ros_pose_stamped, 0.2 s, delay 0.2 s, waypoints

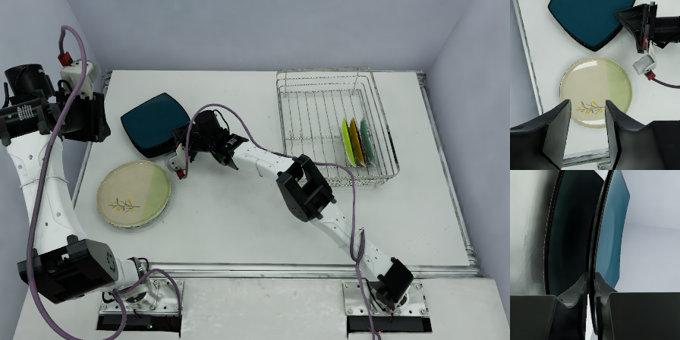R 468 274 58, 25 89 -37, 24 32 92, 5. L 307 378 308, 69 -13 -72, -18 -98 0, 36. Camera -164 16 962, 49 1 -87, 1 -100 0
right_pose: {position: {x: 0.4676, y: 0.2736, z: 0.0575}, orientation: {x: 0.173, y: 0.810, z: 0.558, w: 0.038}}
right_gripper: {position: 0.0055}
left_pose: {position: {x: 0.3074, y: 0.3776, z: 0.3078}, orientation: {x: 0.922, y: -0.083, z: 0.375, w: 0.036}}
left_gripper: {position: 0.0362}

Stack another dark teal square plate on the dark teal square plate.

right_pose: {position: {x: 0.4631, y: 0.2734, z: 0.0370}, orientation: {x: 0.184, y: 0.816, z: 0.547, w: 0.032}}
right_gripper: {position: 0.0000}
left_pose: {position: {x: 0.3070, y: 0.3767, z: 0.3078}, orientation: {x: 0.923, y: -0.080, z: 0.375, w: 0.032}}
left_gripper: {position: 0.0360}
